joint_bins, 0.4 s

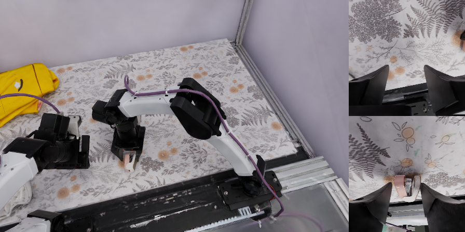R joints 55 131 104 -64 -2 71, 210 64 23, -4 1 -100, -28 -96 0, 55. L joints -24 60 38 -42 -3 -9, 198 230 84, 44 -11 -89, -24 -97 0, 66. Camera -194 5 795, 56 -15 -81, -25 -97 0

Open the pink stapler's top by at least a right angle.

128 129 129 127 128 128 127 128 128 128 128 128 128 184
